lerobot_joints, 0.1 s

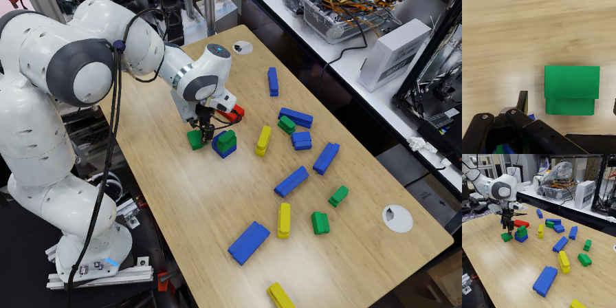R joints 42 11 -11 -134 12 132 20, 372 252 56, -27 -2 -96, -3 100 -1, 88. Camera 244 -407 978, 19 50 -85, 94 -35 0
{"j1.pos": 42.0, "j2.pos": 10.9, "j3.pos": -10.6, "j4.pos": -134.4, "j5.pos": 12.0, "j6.pos": 132.1, "j7.pos": 20.0, "grip.pos": 100}

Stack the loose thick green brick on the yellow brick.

{"j1.pos": 41.9, "j2.pos": 13.8, "j3.pos": -10.0, "j4.pos": -134.1, "j5.pos": 13.3, "j6.pos": 135.2, "j7.pos": 18.7, "grip.pos": 100}
